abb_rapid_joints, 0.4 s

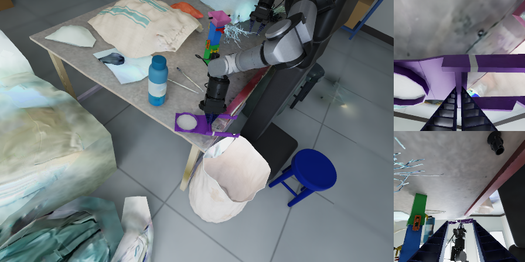R joints -35 -51 31 -97 -98 80 13, 279 -95 173, -24 60 -76, -94 -34 2, 43. L joints 41 78 -1 -104 58 56 126, 37 567 57, -17 17 -97, -73 -68 1, 8. Camera -246 1158 868, 29 -51 -81, -72 -67 17
T_ROB_R: MoveAbsJ [-35.1,-50.9,31.5,-97.2,-98.1,80.4,13.2], vmax, fine, tool0;
T_ROB_R: g_MoveTo 43.0;
T_ROB_L: MoveAbsJ [41.4,77.9,-0.8,-104.3,58.4,56.2,126.1], vmax, fine, tool0;
T_ROB_L: g_MoveTo 7.9;

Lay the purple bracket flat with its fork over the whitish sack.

T_ROB_R: MoveAbsJ [-33.3,-50.4,32.6,-84.8,-100.3,85.9,-5.6], vmax, fine, tool0;
T_ROB_R: g_MoveTo 42.3;
T_ROB_L: MoveAbsJ [48.9,78.6,-0.2,-107.6,51.5,49.0,131.6], vmax, fine, tool0;
T_ROB_L: g_MoveTo 0.0;
